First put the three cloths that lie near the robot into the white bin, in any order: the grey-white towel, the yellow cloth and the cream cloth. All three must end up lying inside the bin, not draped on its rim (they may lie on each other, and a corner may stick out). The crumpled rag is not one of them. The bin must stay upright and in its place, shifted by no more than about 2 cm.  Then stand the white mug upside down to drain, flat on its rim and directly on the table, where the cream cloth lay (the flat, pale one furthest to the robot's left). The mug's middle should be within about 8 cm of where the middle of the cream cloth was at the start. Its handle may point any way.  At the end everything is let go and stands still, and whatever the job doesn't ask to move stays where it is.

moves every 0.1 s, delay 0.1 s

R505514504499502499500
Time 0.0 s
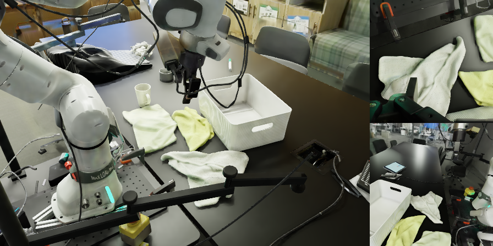C535 R498619452477596517473477594089e400538402

R510528509498503498500
R518550516496506497500
R523567522494508496500
R527578526493509496500
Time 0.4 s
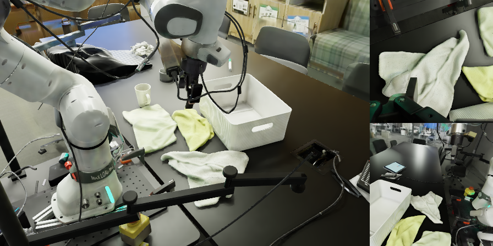C535 R502627454481597517476479595089e404536403

R528582527493509496500
R529583528493510496500
R529582528494510496500
R530582528494510496500
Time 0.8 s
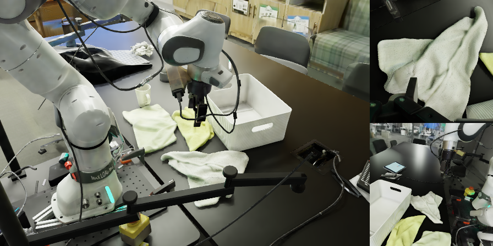C535 R509650462489599511483487598089e418531412

R531582528494510496500
R532583529494511497500
R533584529494511497500
R533579529494510497500
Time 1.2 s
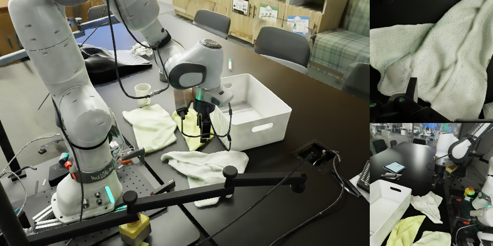C535 R517673468495600506491493599089e441529426

R533575528494509497500
R528561523495507497500
R524547518496506498500
R518528512498504498500
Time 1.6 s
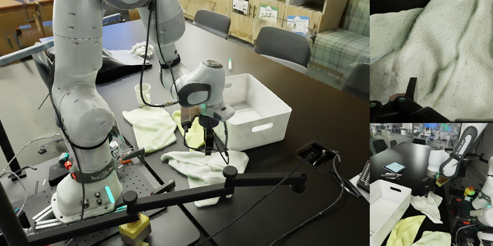C535 R523693475498600501500499600089e462536441

R515513506
R511503503
R509498501
R507497501
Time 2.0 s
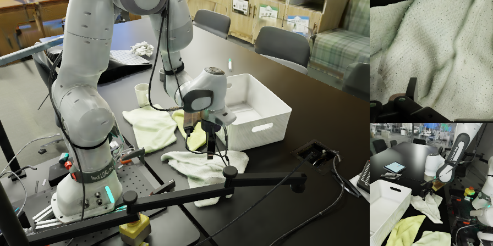C535 R525699477499600500502500600089e468540447

R506497500
R505498500
R503498499
hold
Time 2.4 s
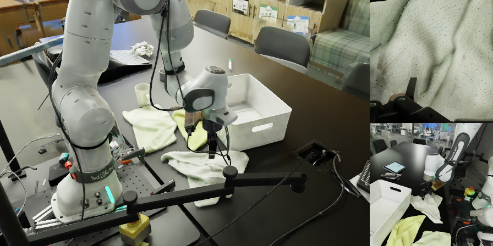C535 R527698478500600500503500600089e468540447

hold
hold
hold
R500511501500500500495
R500522501500500500495
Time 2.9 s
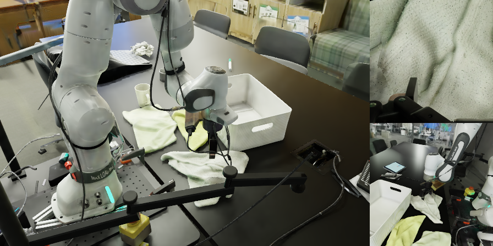C535 R527698478500600500503500600089e469541447

R501536501500500500490
R501547501500500501494
R501548502500500501494
R502545503
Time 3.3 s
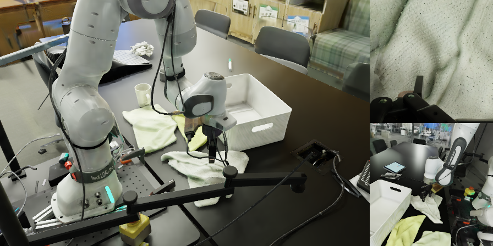C535 R527705477501600499502501600078e473544450

R503538504
R503531504
R503521504
R502513503
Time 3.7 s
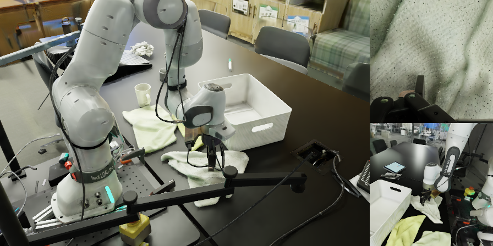C535 R527715477501600498501502600076e480551455

R502507503
R501504503
R500503503502501501460
R499503502502501501460
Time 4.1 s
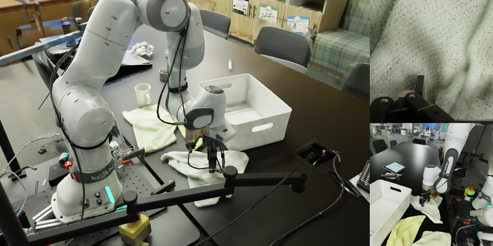C535 R528717477501600499502501600074e481553455

R499503501501501501460
R500503500501500501460
R499503498500499501460
R498504497500499501460
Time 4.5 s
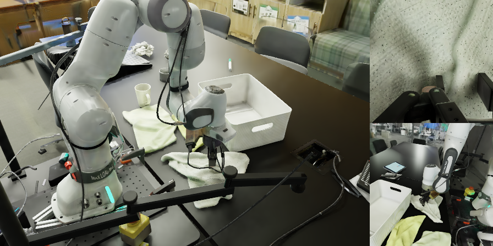C535 R528717478500600500503500600036e482553455

R497504497499500501470
R498502500500500500481
R500499502500500500490
R499499502500500500493
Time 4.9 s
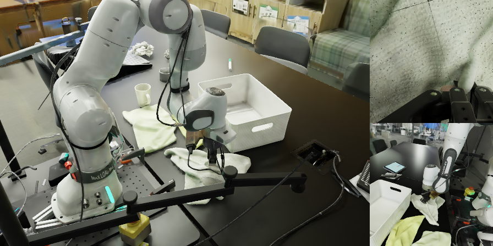C535 R528718477500600500503500600008e483554455

R499499502500500500493
R499499502500500500493
R499499502
R499499502
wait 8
R497487493
R494474487
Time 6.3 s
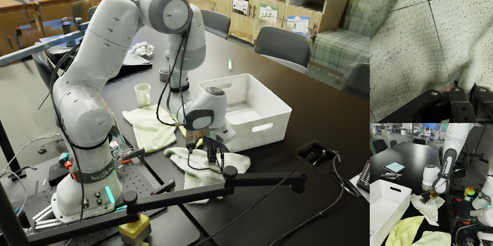C535 R528718478500600500502500600008e482553454

R491456481
R489440476499499500493
R489426476500497500493
R489418479500495500493
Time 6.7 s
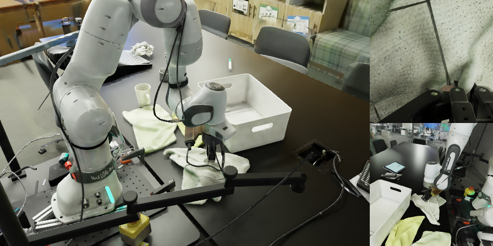C535 R527710475499600500503500600008e477548451

R489409483500493499493
R490403485500491499493
R491399486500490498493
R491398486500490498493
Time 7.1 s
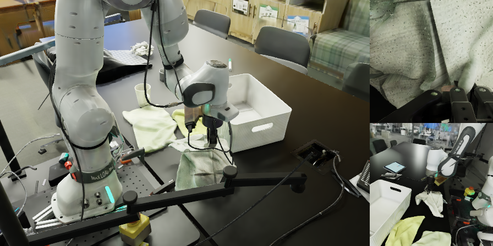C535 R526688473499600500498500600008e459535439

R491398485500490498493
R492400484499490498493
R497406493499486498493
R504411502499481497493
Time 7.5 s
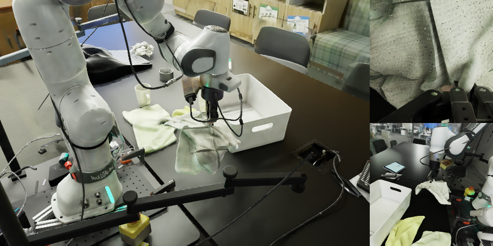C535 R524660473498600501490499599008e439529425

R513437522499473497493
R521462538498467497493
R527485550497463497493
R532500557496461498493
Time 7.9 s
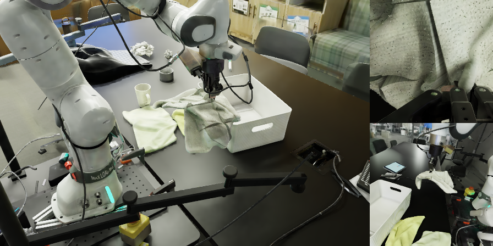C535 R525640481501600503465497594008e430529419

R536506560496461498493
R540507563496460498493
R542506566498461498493
R542504567498461498493
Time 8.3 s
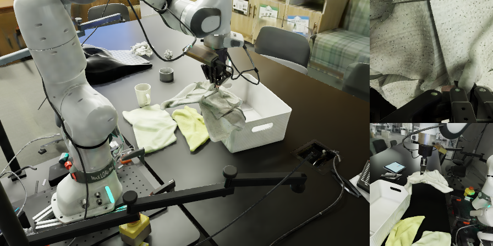C535 R530641499502600501432501573008e441529429

R542503568499461498493
R541503568499460499493
R540503568499460499493
R540502568499461499493
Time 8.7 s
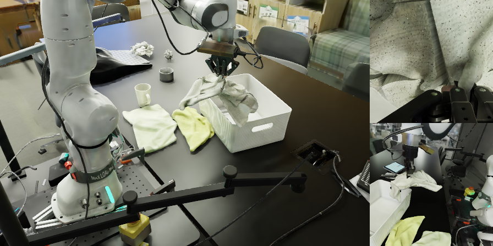C535 R538642519504600502409503541008e452533442

R540502568499461499493
R540502568498461499493
R540502567499462499493
R540502565499462498493
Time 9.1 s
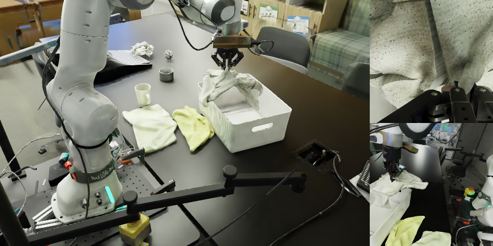C535 R545643539504600503400504502008e462540454

R538501555499468498493
R535501545499473498493
R530515526498483498493
R526528512498490498493
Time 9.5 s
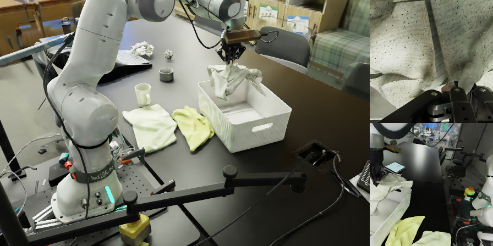C535 R550645556502600505404504471008e471550464

R522548502497495499493
R520561498497497498493
R520569498498498498493
R520573497499498497493
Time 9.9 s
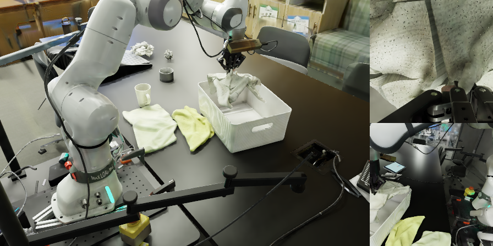C535 R551658558500600503406501467008e475558469

R519572497499499497493
R519568496499499497493
R519563496500499496493
R521559497500499496493
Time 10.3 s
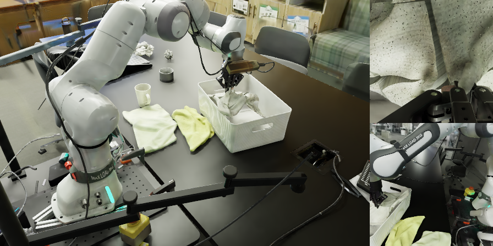C535 R551681558498600502406499467008e480567474

R522549498500498496493
R521541499500498496493
R520524500500498496493
R519511499501498496493
